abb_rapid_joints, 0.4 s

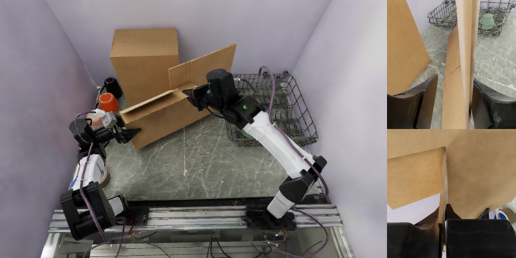R joints 45 95 108 -38 10 96, 346 46 398, 76 50 -42, -36 -21 -91, 3. L joints 25 67 34 32 82 9, 302 256 247, 53 -85 2, -84 -53 -13, 45. Camera -178 9 956, 55 2 -83, 3 -100 0
T_ROB_R: MoveAbsJ [45.1,95.0,108.0,-38.0,10.5,96.1], vmax, fine, tool0;
T_ROB_R: g_MoveTo 3.0;
T_ROB_L: MoveAbsJ [24.8,66.7,33.8,31.7,81.8,8.6], vmax, fine, tool0;
T_ROB_L: g_MoveTo 44.8;

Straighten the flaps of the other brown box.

T_ROB_R: MoveAbsJ [44.7,98.2,114.6,-41.7,9.6,96.7], vmax, fine, tool0;
T_ROB_R: g_MoveTo 0.0;
T_ROB_L: MoveAbsJ [24.9,67.7,33.2,33.3,81.8,6.0], vmax, fine, tool0;
T_ROB_L: g_MoveTo 45.9;
